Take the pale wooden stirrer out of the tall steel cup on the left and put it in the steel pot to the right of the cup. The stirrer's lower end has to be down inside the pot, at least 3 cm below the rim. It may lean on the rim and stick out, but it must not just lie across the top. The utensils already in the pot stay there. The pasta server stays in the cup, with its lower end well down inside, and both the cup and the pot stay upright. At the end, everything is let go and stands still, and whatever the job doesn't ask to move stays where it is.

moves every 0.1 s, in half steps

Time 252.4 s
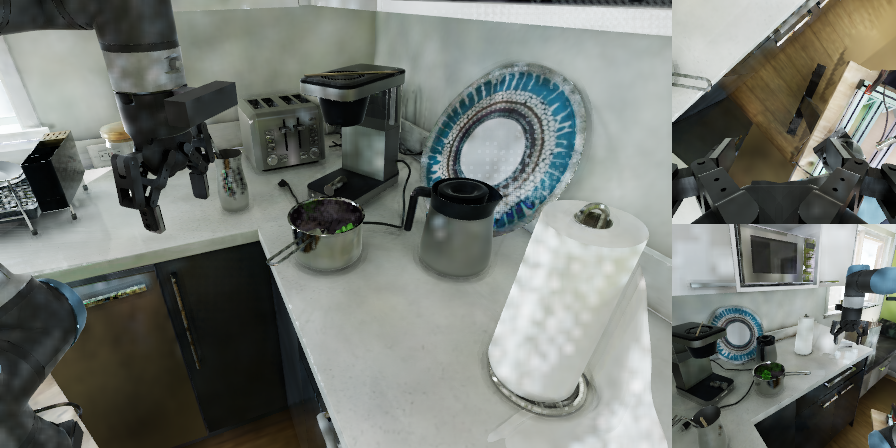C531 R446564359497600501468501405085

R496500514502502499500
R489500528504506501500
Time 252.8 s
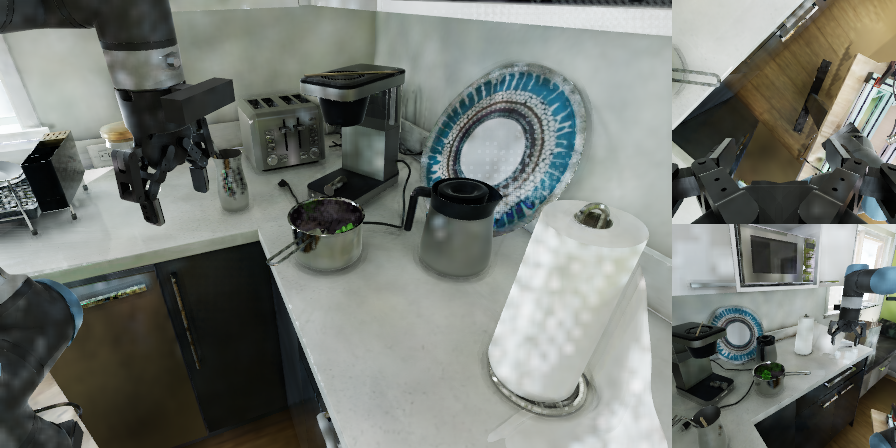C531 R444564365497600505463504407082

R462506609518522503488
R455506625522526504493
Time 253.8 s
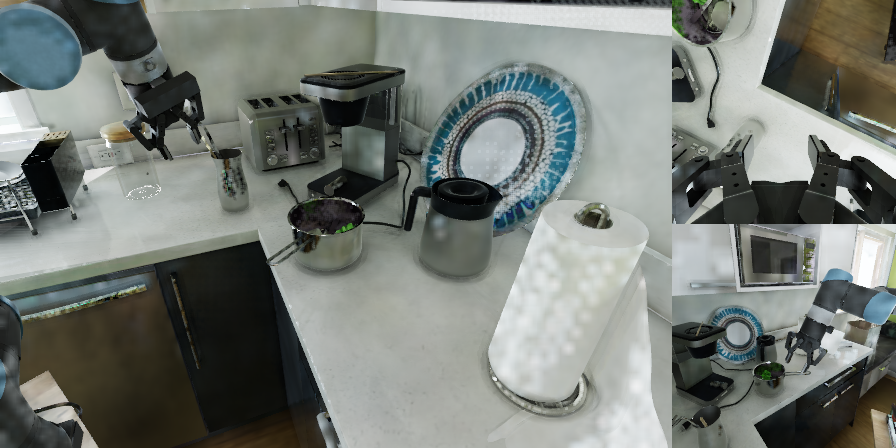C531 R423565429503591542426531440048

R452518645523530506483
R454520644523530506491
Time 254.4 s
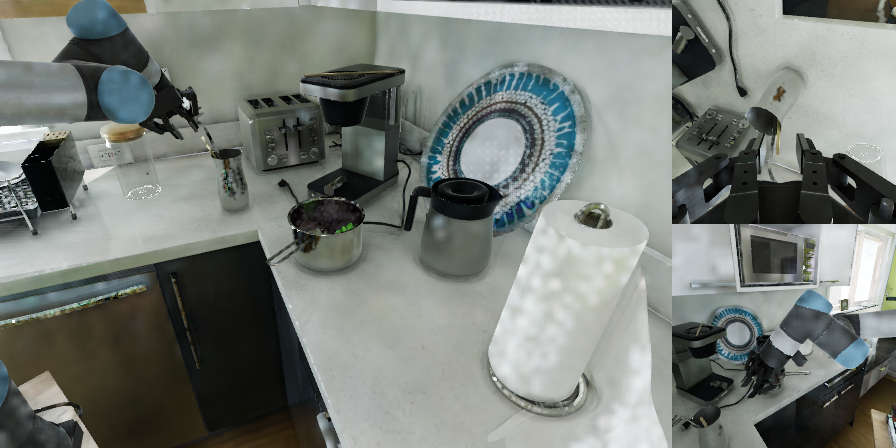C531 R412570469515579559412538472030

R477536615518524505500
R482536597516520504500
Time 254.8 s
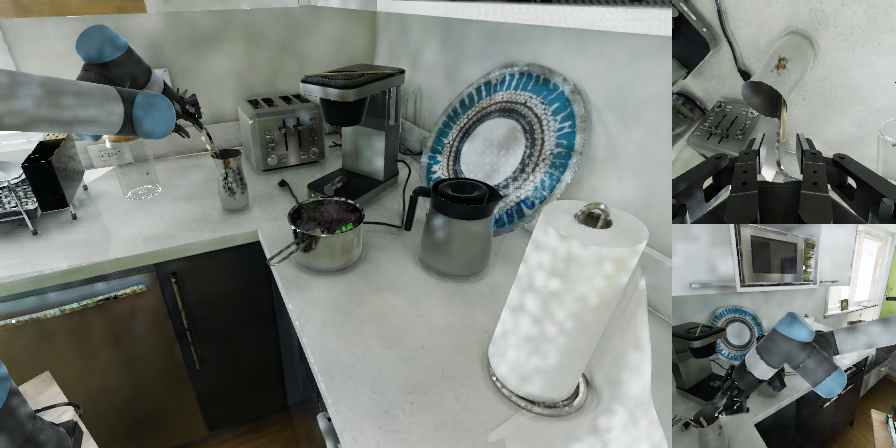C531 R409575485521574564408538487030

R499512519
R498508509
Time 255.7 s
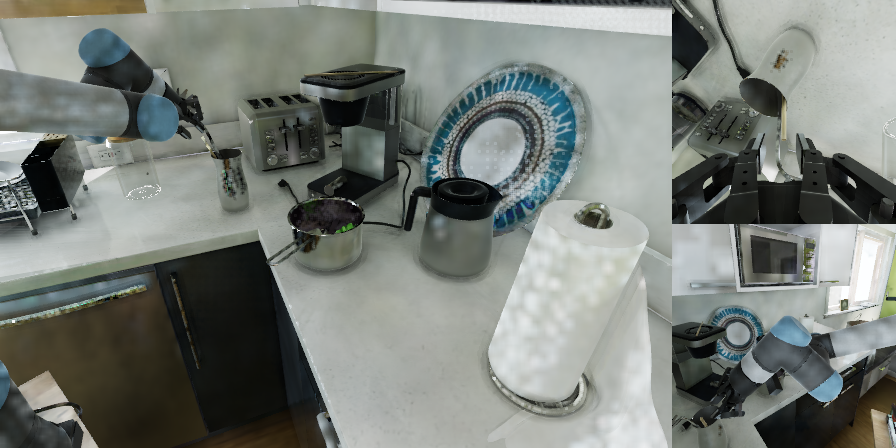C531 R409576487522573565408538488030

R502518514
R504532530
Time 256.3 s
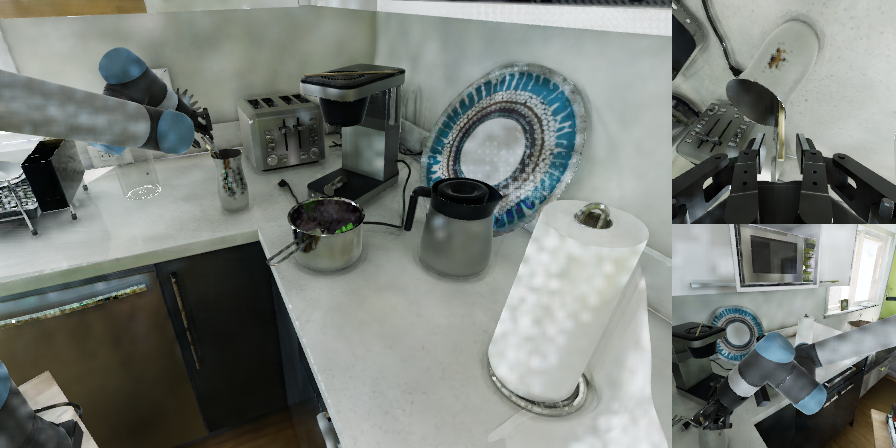C531 R411586495522574564408538488030

R507524523500502500494
R503510512502500499470
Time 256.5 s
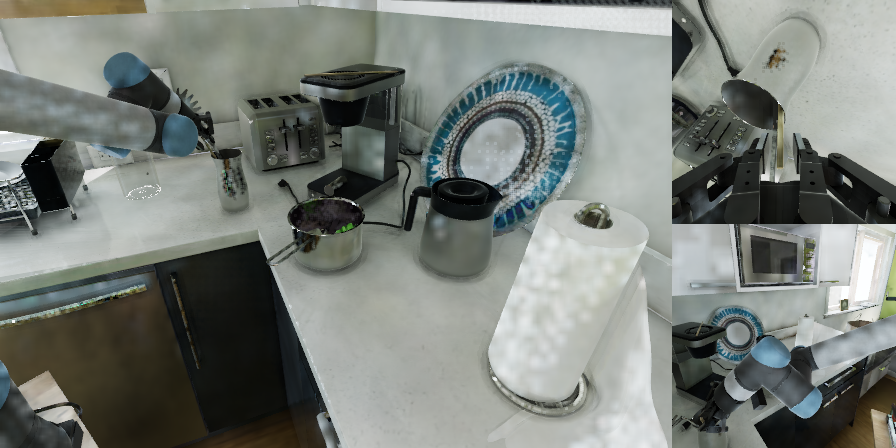C531 R412588497522574564408538488023

R502504508502500499476
R501498502502500499478
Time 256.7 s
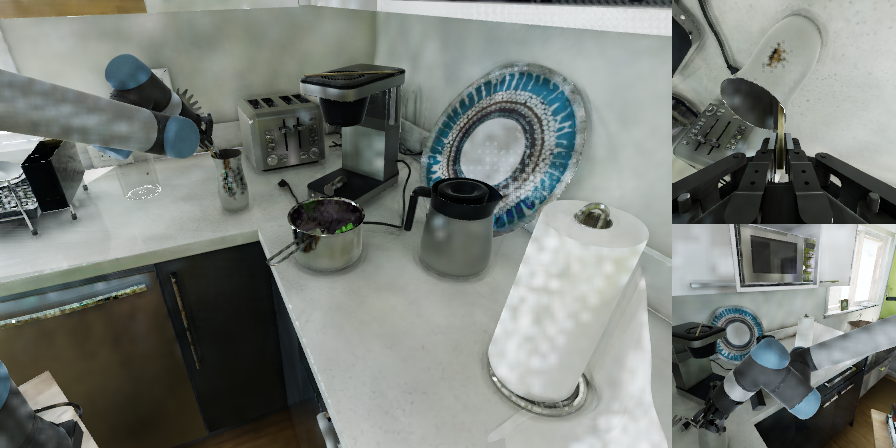C531 R412588497522573565408538489007

R500500500500500500493
R500500500500500500494
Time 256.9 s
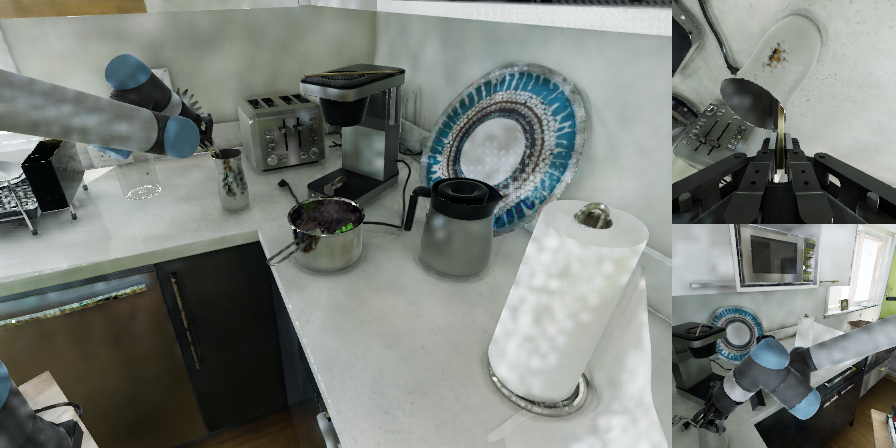C531 R412588498522573565408538489006

R500500500500500500494
R496490501500500500494
R492480500
R482454501
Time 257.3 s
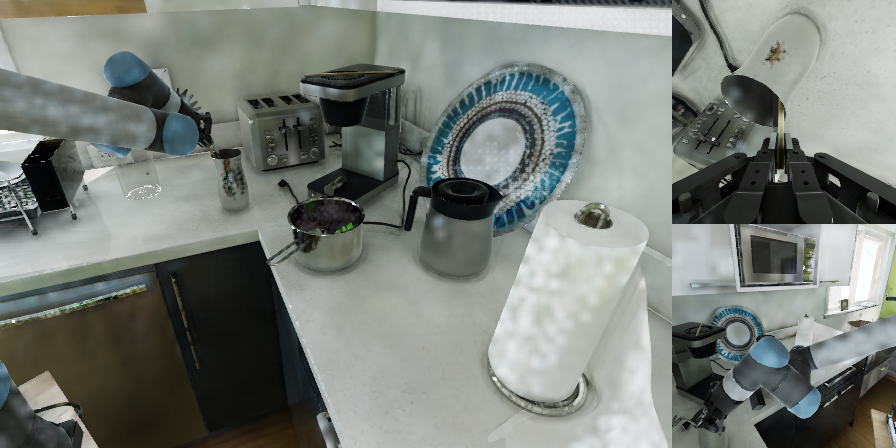C531 R411586498522573564408538488006

R473434501
R461406501
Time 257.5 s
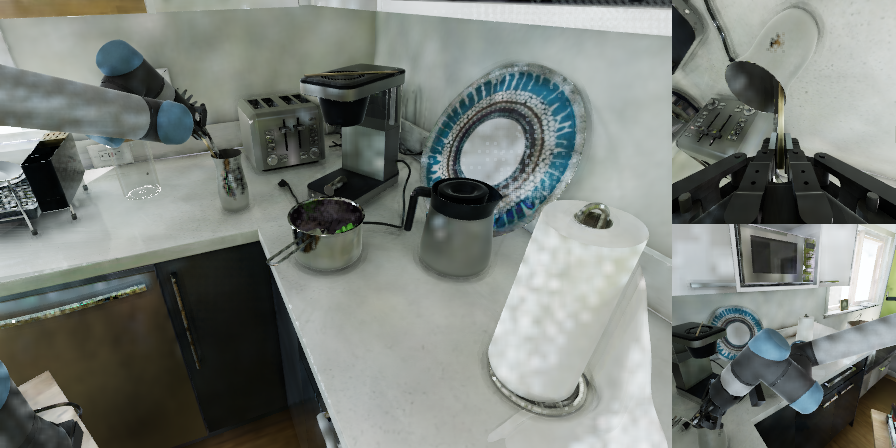C531 R408580498522573564408538488006

R456392500
R452380501
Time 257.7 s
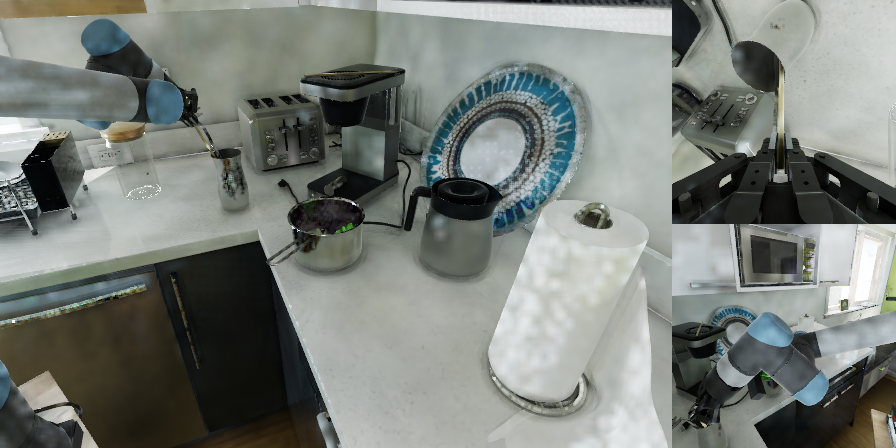C531 R404571498522573564408538488006

R452378501
R459374501
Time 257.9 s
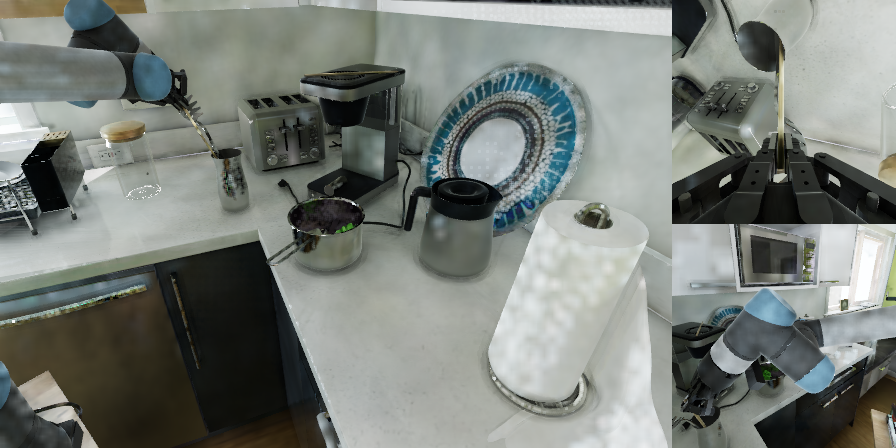C531 R400560498522573564408538488006

R465368500
R504380478503490495494
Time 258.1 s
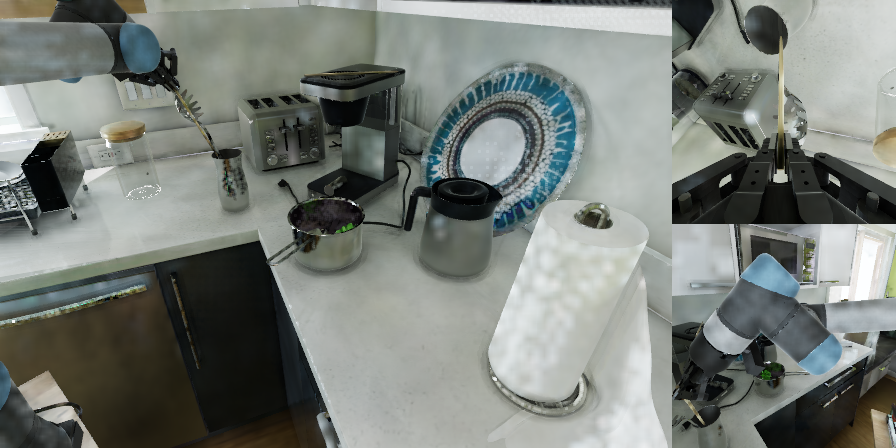C531 R398549498522573565408538488006

R537396456504480491494
R580452431506470484494
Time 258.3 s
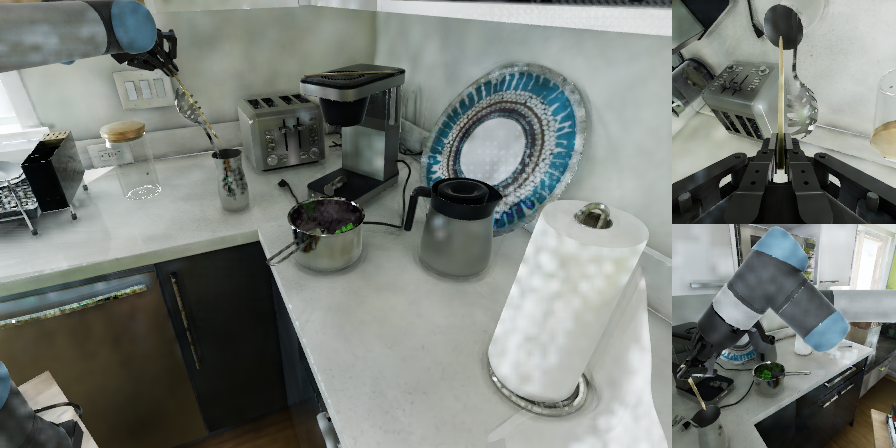C531 R403540493519572567411541481006

R596498422507464481494
R608536413509462479494
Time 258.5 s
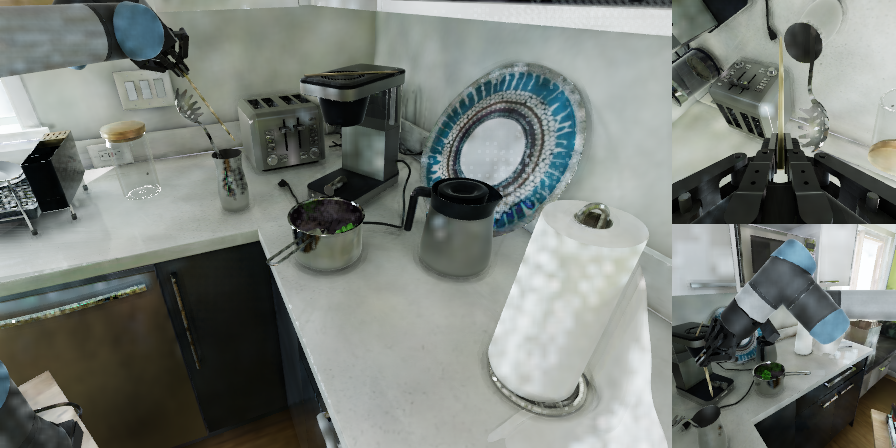C531 R412542486515569570416547472006

R606540413509462479494
R603544408507464479494
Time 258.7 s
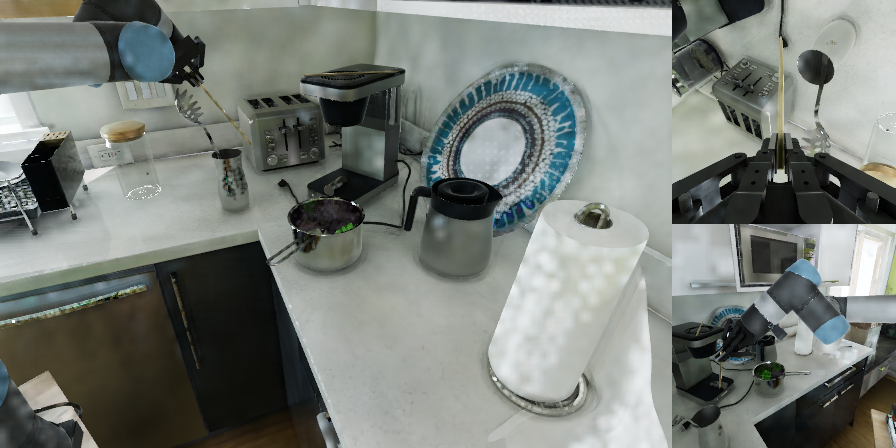C531 R422546478511567574423553464006

R600544405507462479494
R594544400507462481494
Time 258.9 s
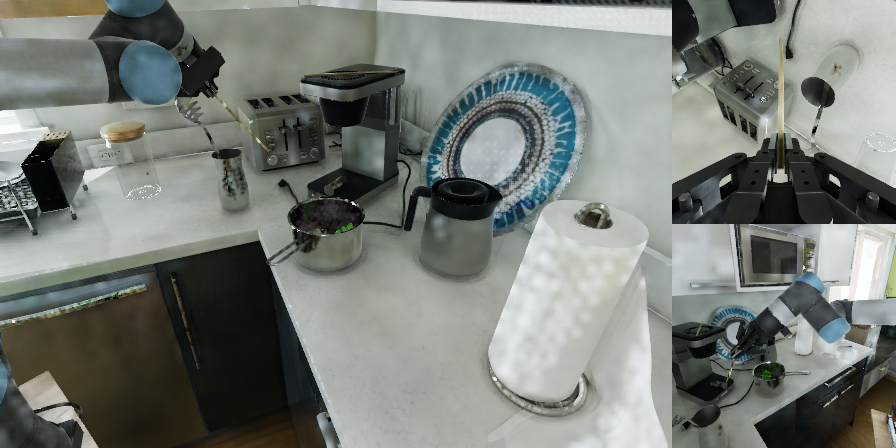C531 R431550470506565576432558456006

R590546399507462481494
R587546396507462481494
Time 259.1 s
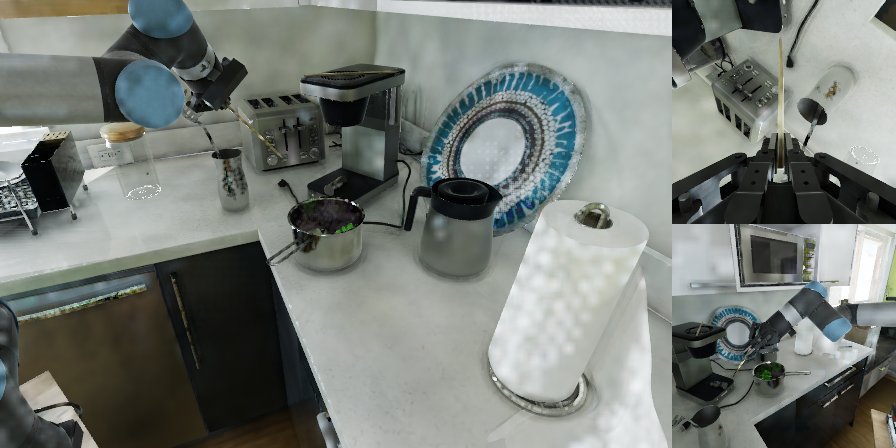C531 R437553463502563578439562451006

R586546394507462479494
R583544391507462479494
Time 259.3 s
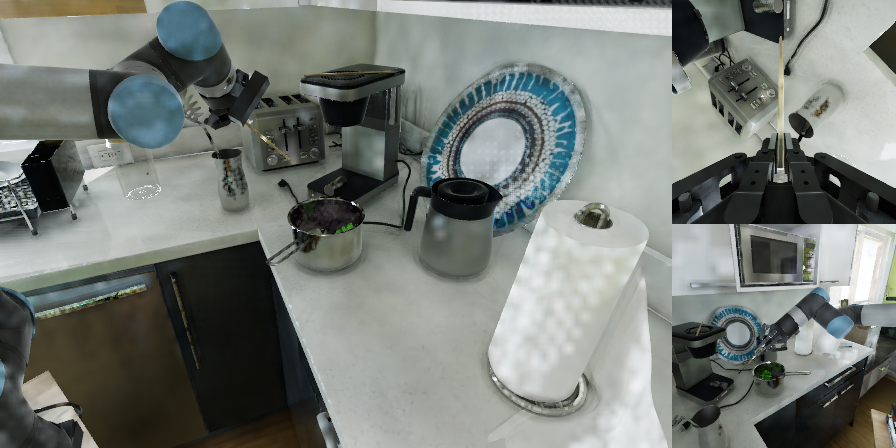C531 R447558451495561579452568444006

R581544390507462479494
R580544388507462479494
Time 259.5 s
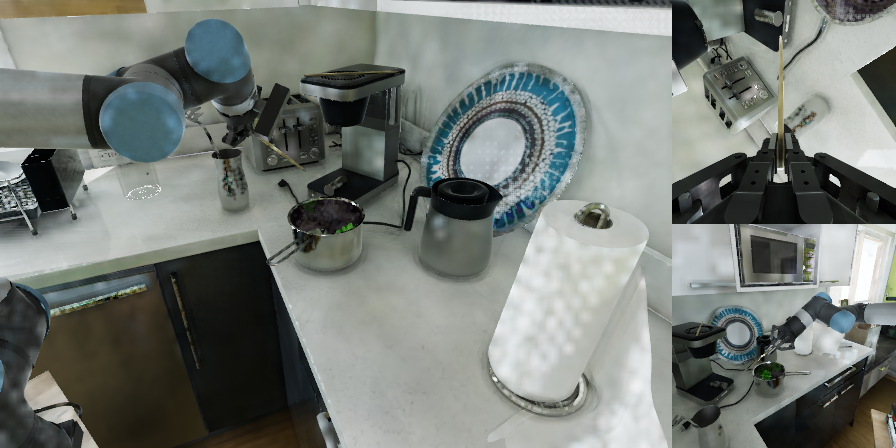C531 R454563440489560579463572440006

R580544388507462479494
R577542391507464481494
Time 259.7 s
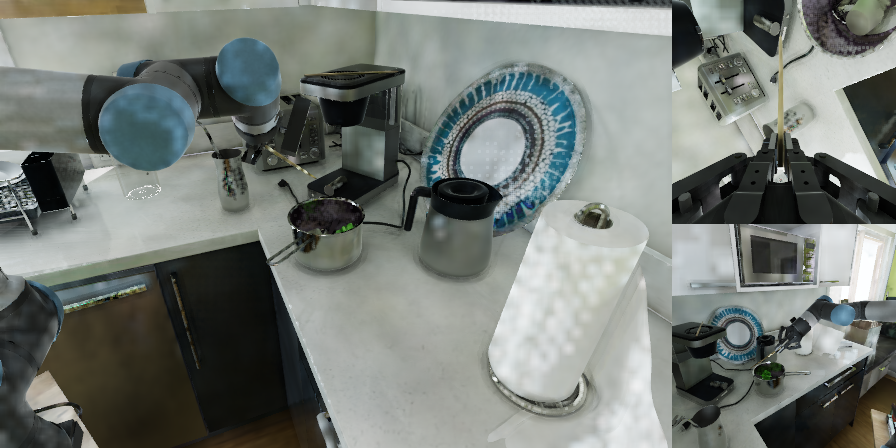C531 R462567430483559579475575438006

R572540394507466481494
R561532410506470484494
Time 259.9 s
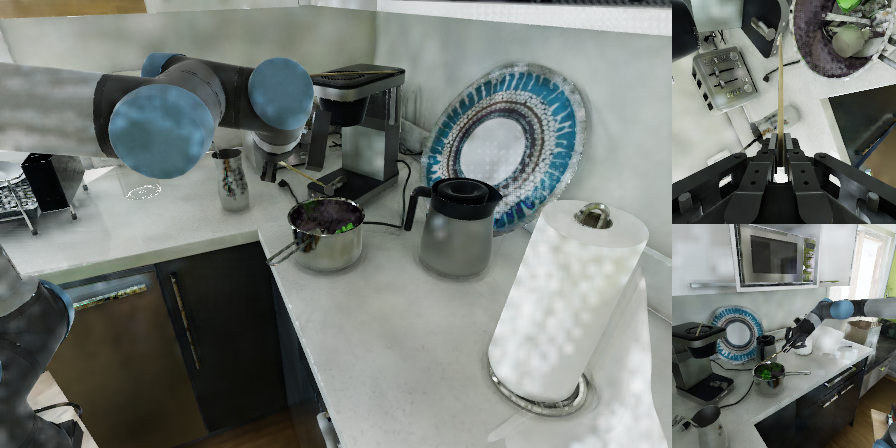C531 R468571421478559578486577438006

R553528423504474486494
R537520446504482491494
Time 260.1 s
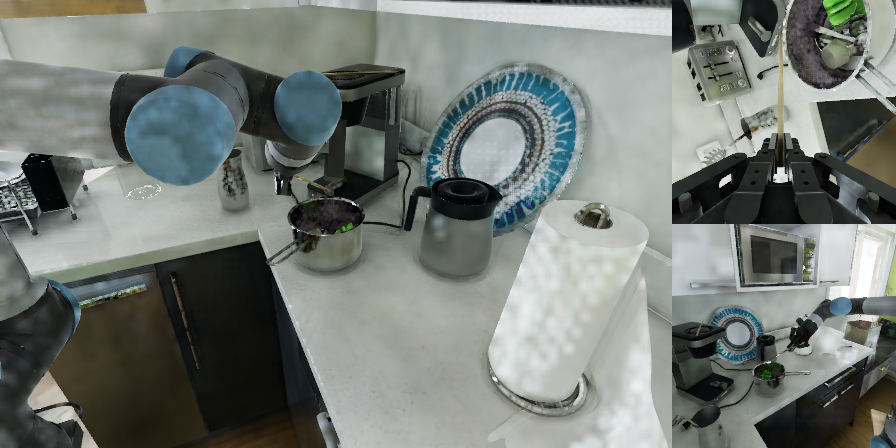C531 R472573414474559577494578438006

R526514459502488493494
R512506482
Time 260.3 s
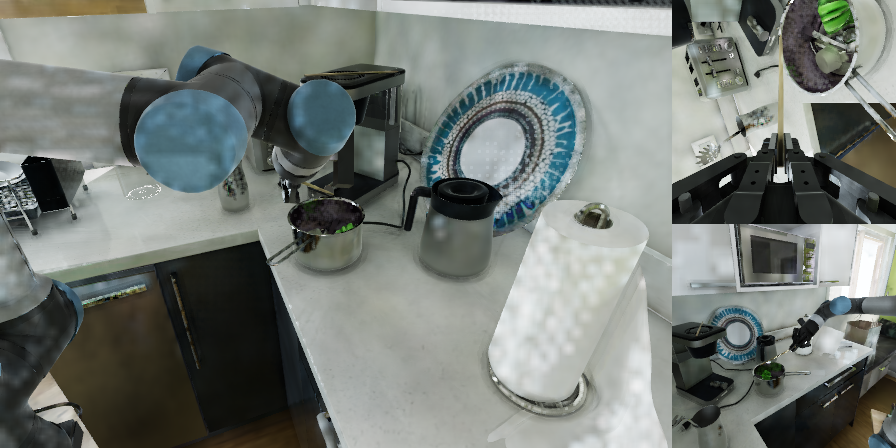C531 R474574411473559576498579439006

R506502492
hold
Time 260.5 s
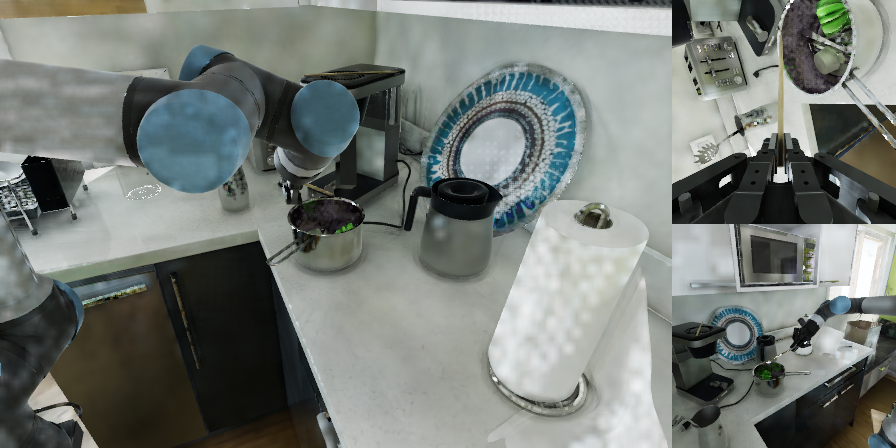C531 R475574411472559576499579439006

hold
R501512502
R501524504
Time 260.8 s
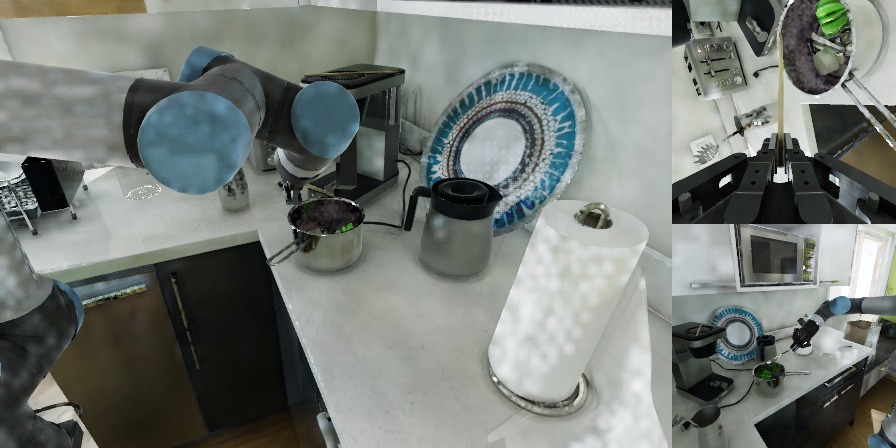C531 R475575411473559576499579438006

R502552508499504498494
R503570510
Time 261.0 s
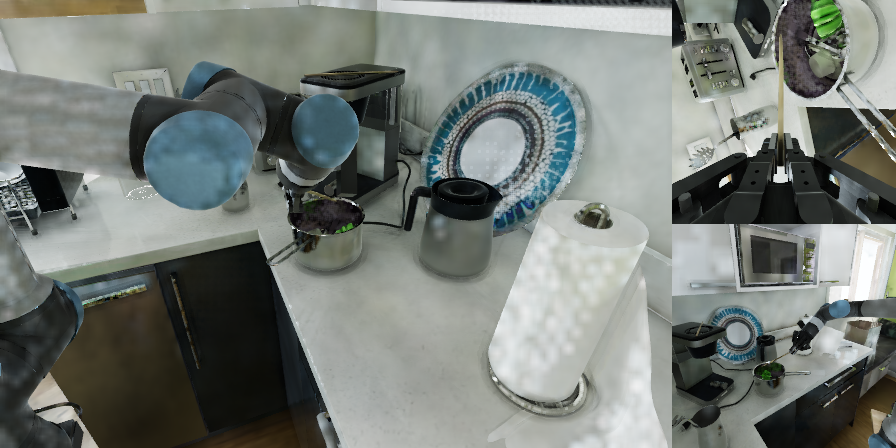C531 R475580411474559576499579438006

R501584512
R501582512500502500494
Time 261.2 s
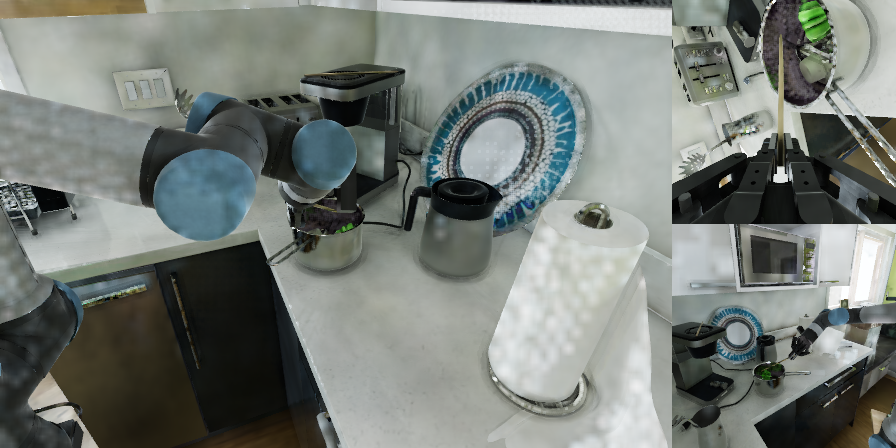C531 R476588412475559576498579438006

R501574512
R501564510
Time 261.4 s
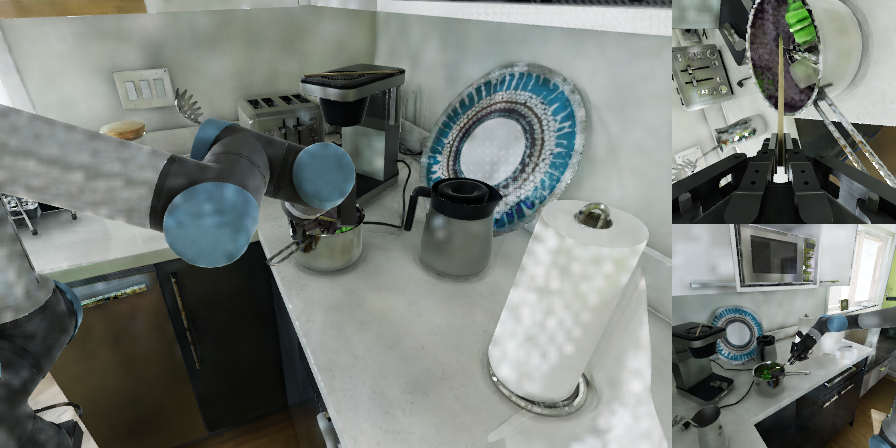C531 R476594413476560577498579438006

R500550508
R500540506
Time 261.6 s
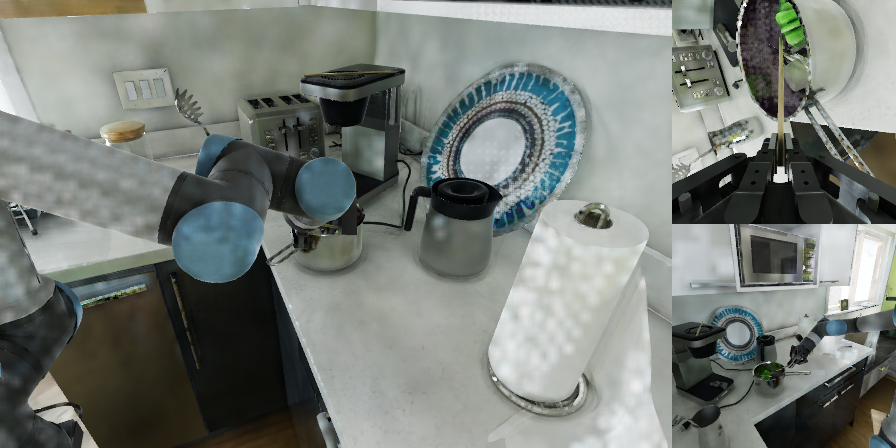C531 R476598414476560577498579438006

R500532506
R500528506
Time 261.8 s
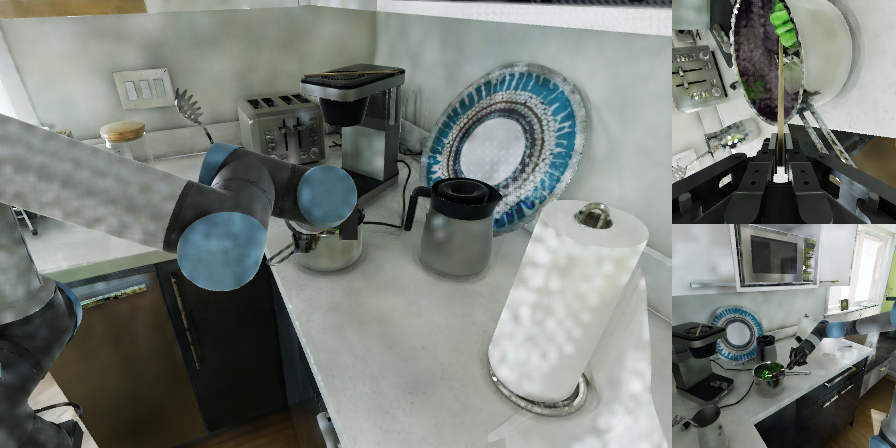C531 R477601414476560577498579438006

R497518505
R497508503
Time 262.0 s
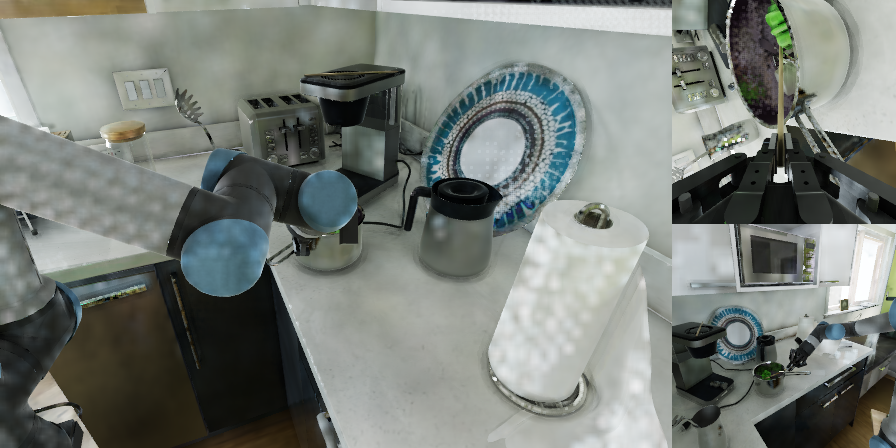C531 R477602414475560576498579438006

R496504501
R496502501
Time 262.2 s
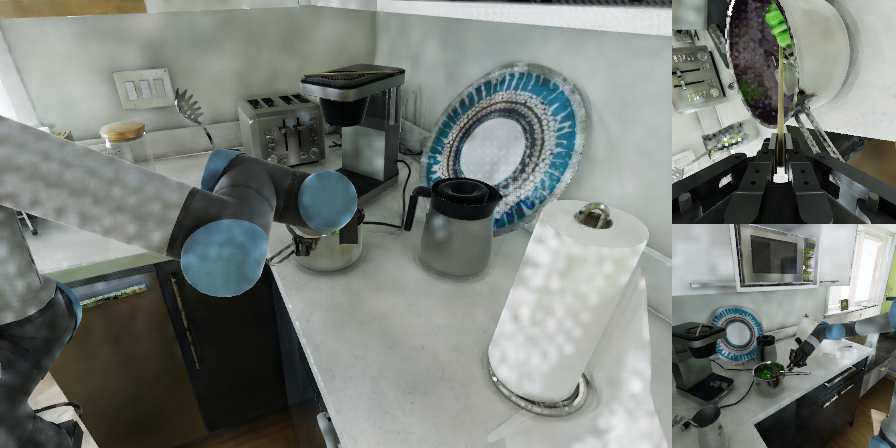C531 R477602414475560576498579438006

hold
hold
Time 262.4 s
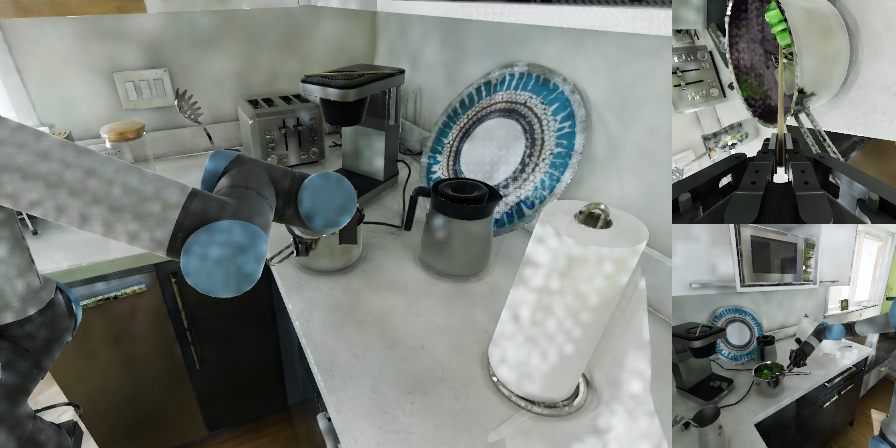C531 R476603414475559577498579438006

R500500500500500500514
R500500500500500500508
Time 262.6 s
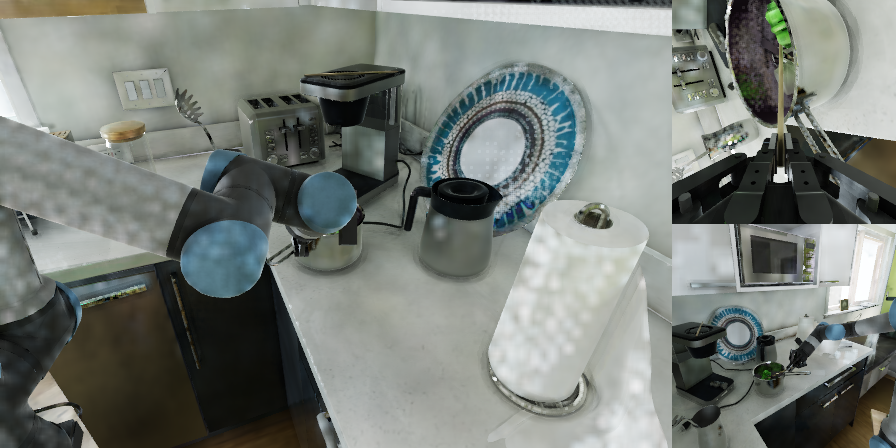C531 R476603414475559577498579438011

R500500500500500500516
R500500500500500500506
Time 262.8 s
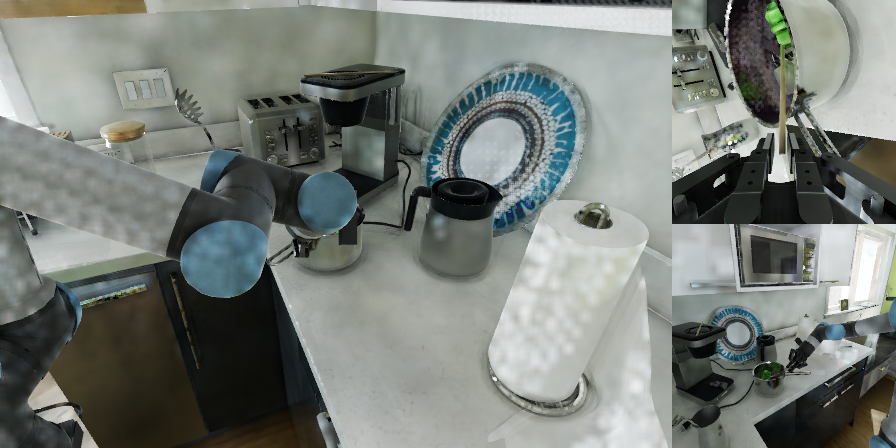C531 R476603414475559577498579438014

R504492491499500498508
R507484481
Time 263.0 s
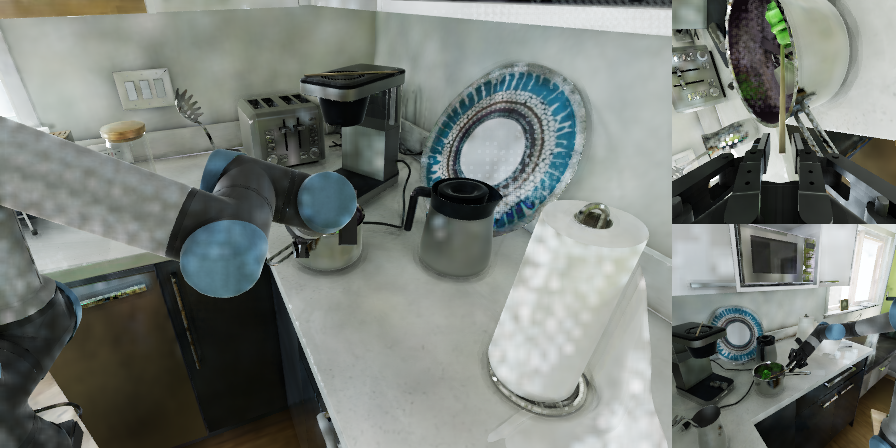C531 R476603414475559577498579438022

R513466465500500500505
R516452454500500500505
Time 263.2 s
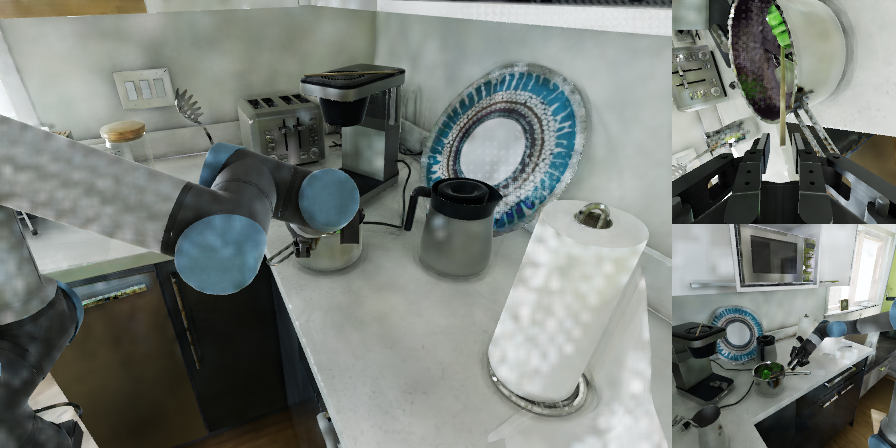C531 R477599410475559577498579438025

R519424449500500500532
R517404451499500498528
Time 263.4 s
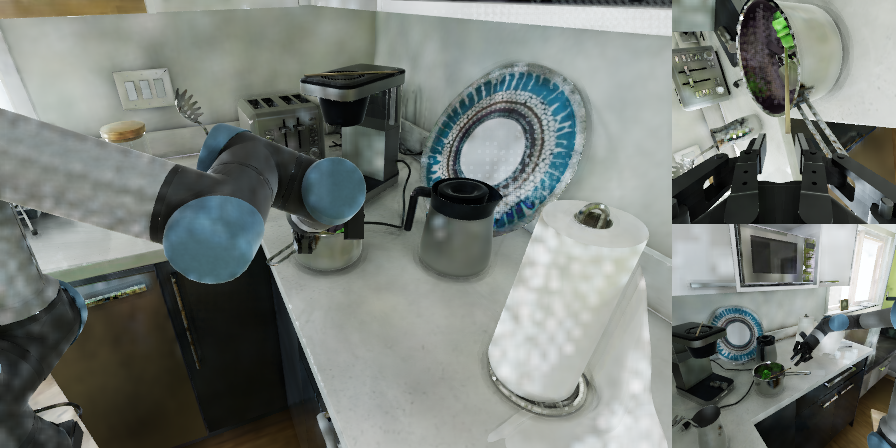C531 R479593406475559577497579438035

R517400458499500498540
R514410463499500498536
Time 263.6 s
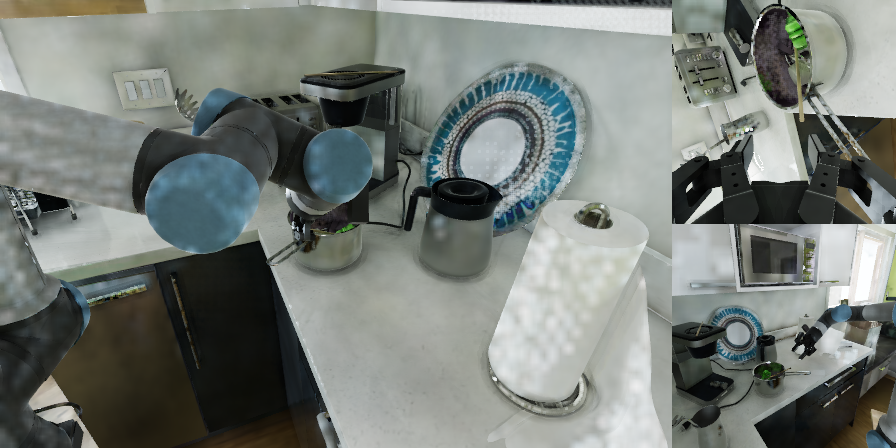C531 R480584402475559576498579438058

R511434472499500498533
R507452479499502498521
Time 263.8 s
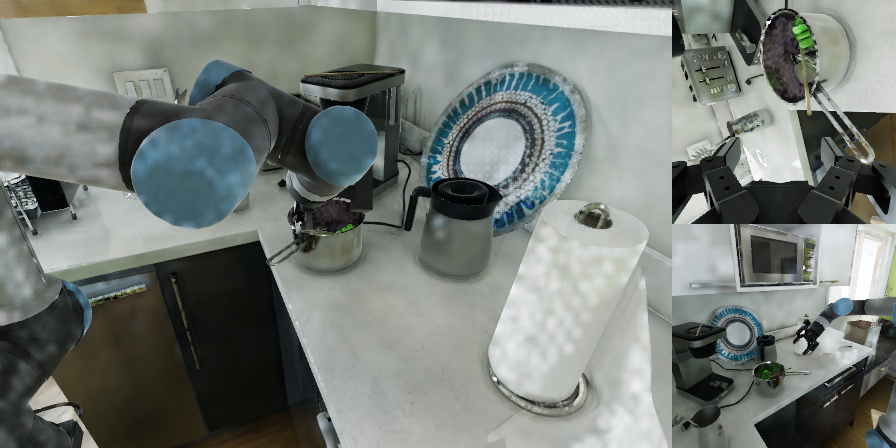C531 R481578400475559577498579438080

R505476490499502498509
R505488495
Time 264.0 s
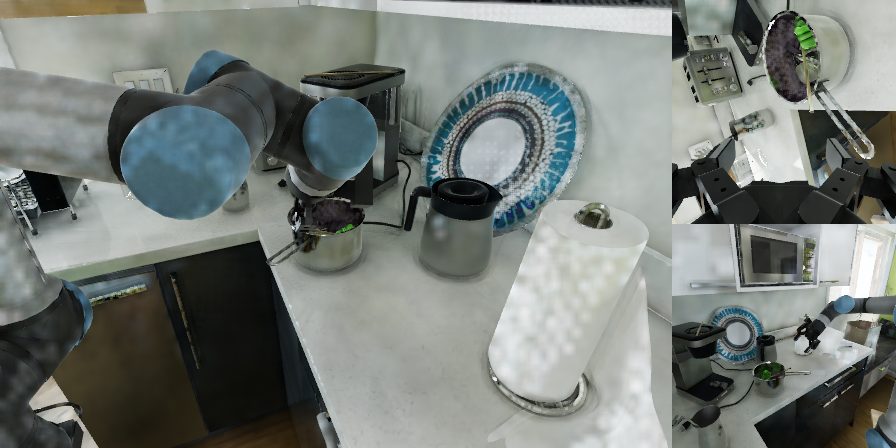C531 R481576399475559577497579438085

R503494497
R501496498
R501496498
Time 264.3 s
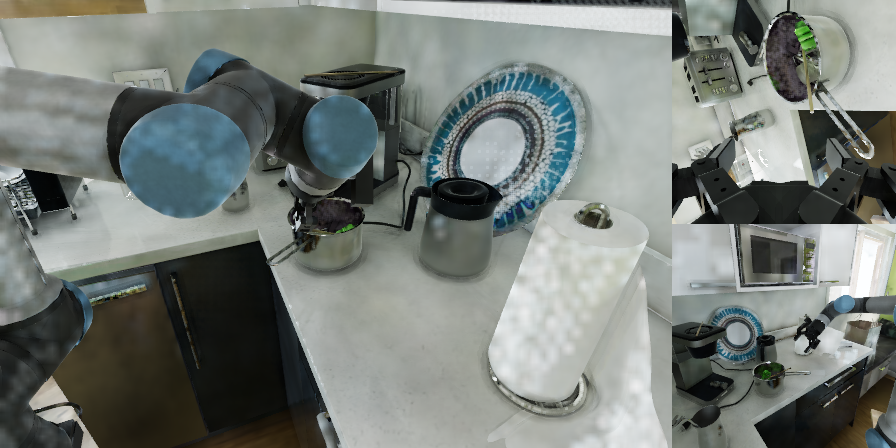C531 R481576399476559577497579438085

hold
hold
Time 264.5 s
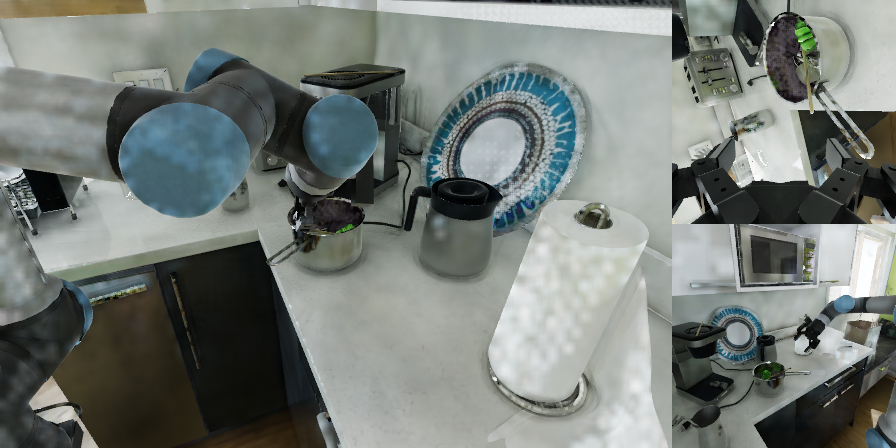C531 R481576399476560577498579438085

hold
hold
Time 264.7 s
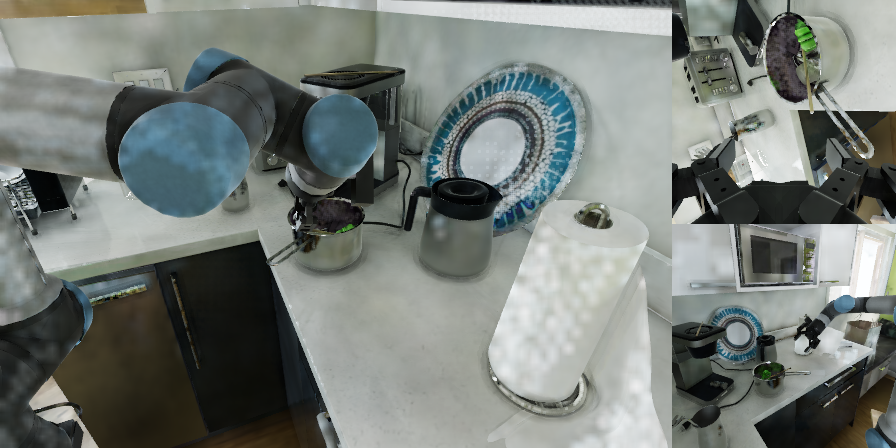C531 R481576399476560577498579438085

hold
hold
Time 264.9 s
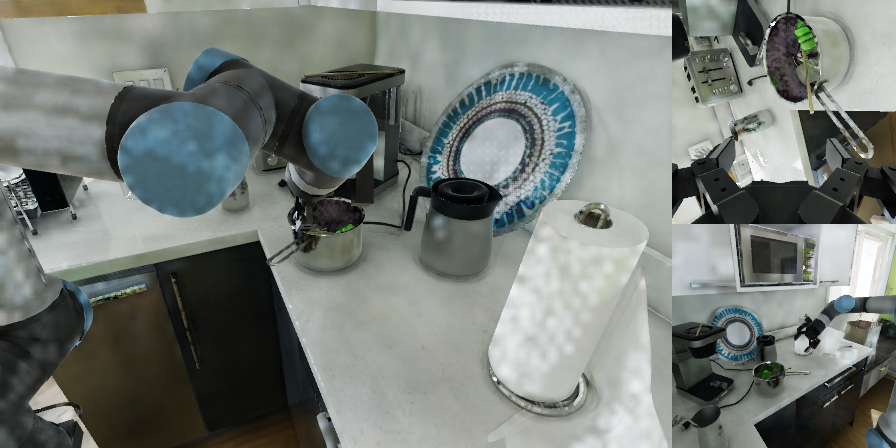C531 R481576399476560577498579438085

hold
hold
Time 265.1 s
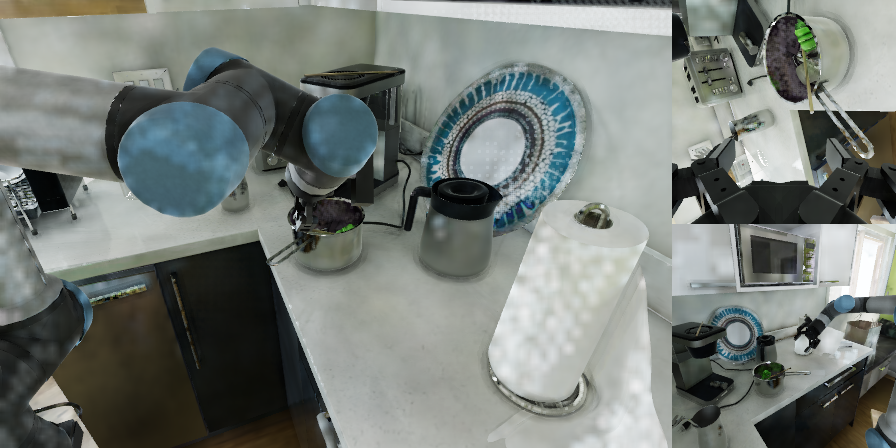C531 R481576399476560577498579438085

hold
hold
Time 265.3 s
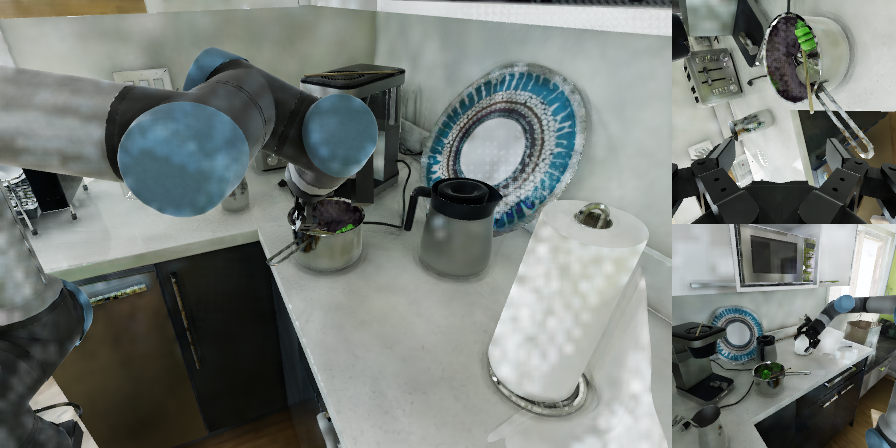C531 R481576399476560577498579438085

hold
hold
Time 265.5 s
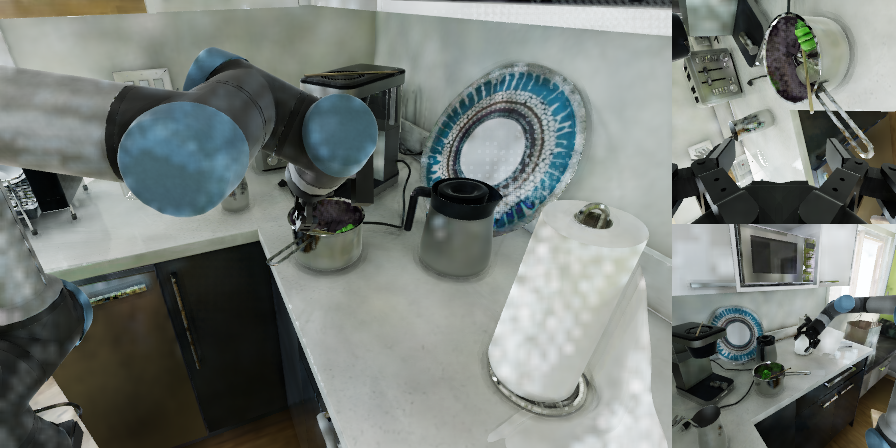C531 R481576399476560577498579438085

done
